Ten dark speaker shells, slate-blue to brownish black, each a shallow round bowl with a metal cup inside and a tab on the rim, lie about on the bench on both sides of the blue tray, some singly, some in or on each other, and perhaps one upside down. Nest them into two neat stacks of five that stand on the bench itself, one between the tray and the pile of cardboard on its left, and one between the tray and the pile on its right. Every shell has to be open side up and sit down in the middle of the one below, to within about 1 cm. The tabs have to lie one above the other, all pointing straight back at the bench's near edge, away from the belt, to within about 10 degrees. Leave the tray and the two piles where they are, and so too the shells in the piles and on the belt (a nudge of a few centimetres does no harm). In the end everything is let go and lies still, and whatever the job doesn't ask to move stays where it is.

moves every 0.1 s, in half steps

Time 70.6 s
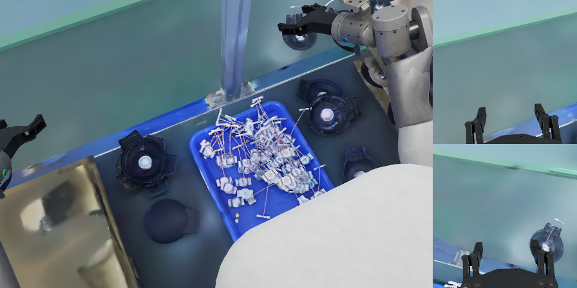C569 R543672392449558563578500563072e599657277 L394675329491558581599497514073e429652205

R512506481495496496468 L517504494494516500468
R523512459492492493468 L535508488487532499468
R546524428484486485479 L556510477479554505479
R560532403480480481495 L581516470474574507495
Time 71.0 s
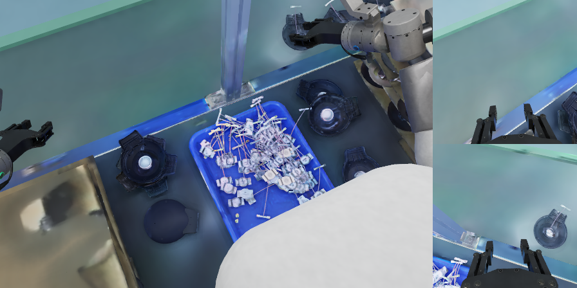C569 R548675381448566554572501569041e608655274 L406676326515566573598497483041e421644204

R571534397479478477500 L580518465471580514500
R571536392480478475500 L580518465470580516500
R571538392481478473500 L583514468473582519500
R569538392481478473500 L583512470478582523500
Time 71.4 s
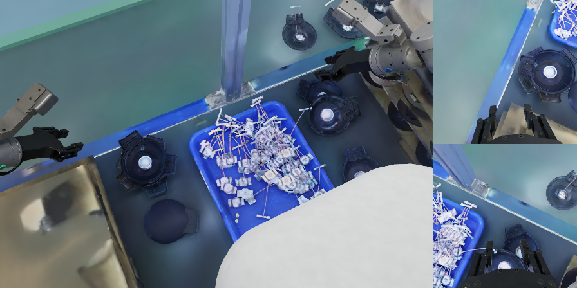C569 R562681360453581535560500580041e626645267 L424680318540582541572499431041e411629213

R569536392481478473500 L586512472483582526500
R569536392483478472500 L590512473485582526500e485428571
R569536392483478472500 L588514473489582528500e483406571
R570538388483478472500 L582514468491584533500
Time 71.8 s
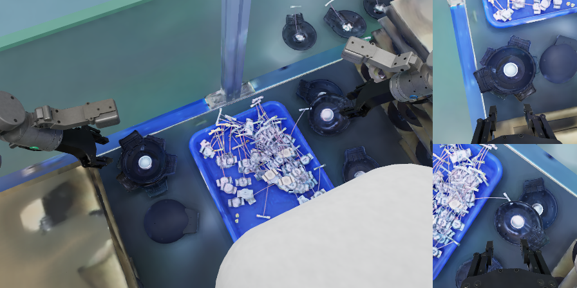C569 R575688339465592519547500588041e639632259 L442684312539592508522500402041e409616227

R569536390486478471500e550416460 L583514468497586535500
R568536387487478469500e545414462 L585514469502586533500
R558530409489480474500 L570510474503568525500
R541524428490486481500 L556508479503550519500
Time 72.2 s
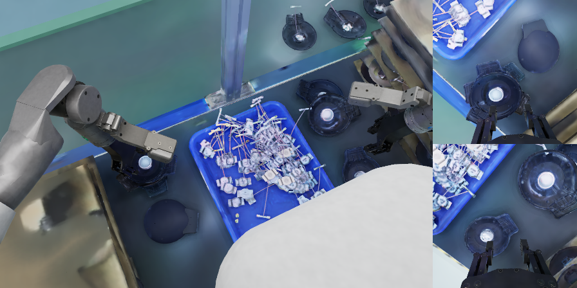C569 R587694320481598508535499594041e646619252 L457686307519598494469500405041e411607238

R521512463495494491500 L526504489503524510500e507474520
R506504485 L511500494501508503500e502482507
Re503490503 L496498500
Re503492503
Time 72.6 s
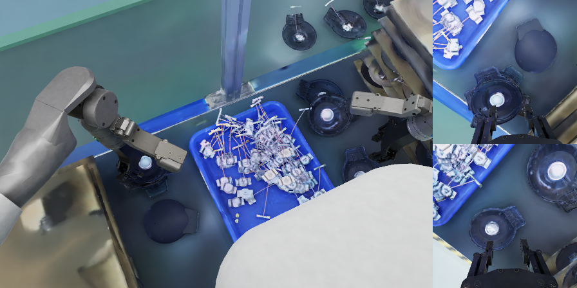C569 R589695317483598506533500594041e647616251 L459686306516599494462500407041e412604240

hold
hold
hold
hold
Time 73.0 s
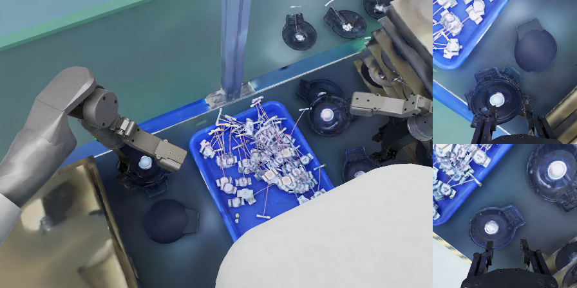C569 R589695317483598505533500594041e647616251 L459686306516599494462500407041e412604240

hold
hold
hold
R501508496500506496500 L497506503500518500500
R501516492498514495500 L495512507498536499500
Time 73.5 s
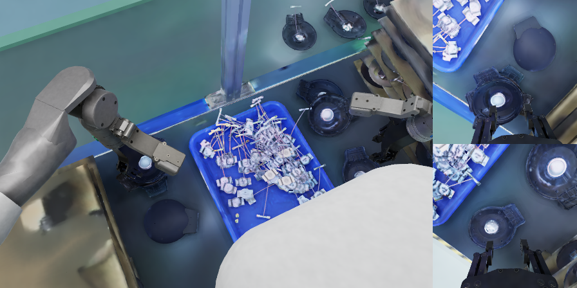C569 R589696316485599506536500593041e647617251 L459687306516598492454500411041e413604242

R500530485497526492500 L492522514498564499500
R500540478495536491500 L490528520500586500500e531480551
R498546473494534498500 L488532519499594502500e536476555
R495526485495524496500 L489518513499554502500
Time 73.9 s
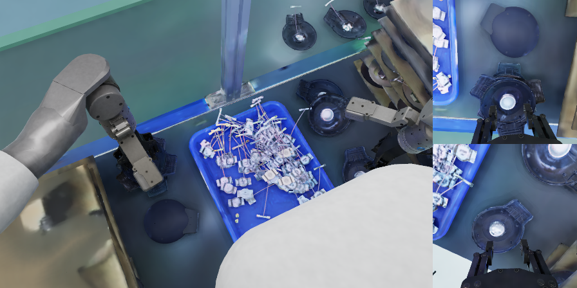C569 R590703313490599506554501584041e645622249 L457692309509598485413500450041e418602250

R498526484493530491500e528394597 L490520513499554502500
R500534483491542484500e532382627 L489526517500580500500e534494539
R515552467484554476500e521414616 L495532517498594499500e540506541
R528558457481558473500e508446594 L490524515499574502500
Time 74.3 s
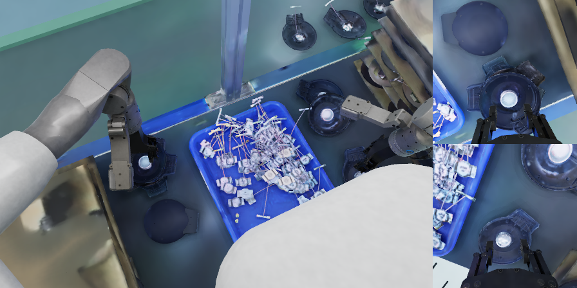C569 R585706313487599507563502578041e647617254 L455697313499599483400500504041e424601257

R538558453479558470500e501468574 L500520511498552499500
R544546455481546473500e499478556 L499510504498526499500
R543532461484532476500e500484539 L488500502499512504500e519460518
R534518475490518483500e499490523 L487498501
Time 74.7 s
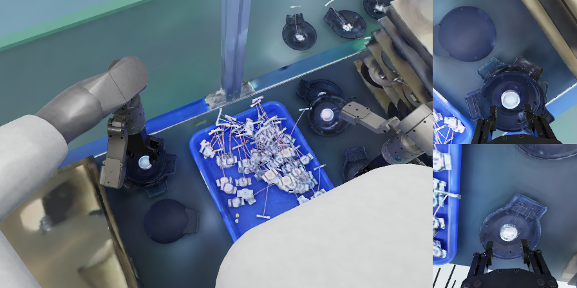C569 R589712308499600501578501562041e647614261 L455699313497598483402500520041e428595261

R513506494498504493500
hold
hold
hold
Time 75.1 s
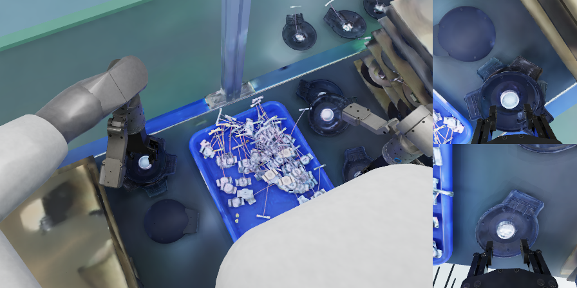C569 R590713308501600501579499561041e647614263 L455699313497598483402500520041e428595261

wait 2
R500506500 L500506500
R500512500 L500512500
R502516501497500501500e499472534 L503516499
R502516501e500464543 L504514500e513488510
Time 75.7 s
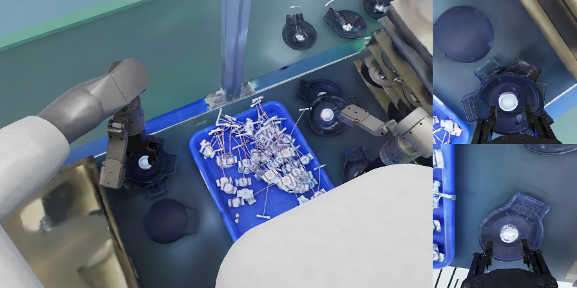C569 R590715308499600500579501561041e647612265 L455701313497598483402500520041e429596262

R509514504 L502514501e516482513
R503516499 L493514502
R501514503e497486523 L496516500
R500512500e497478529 L500514500
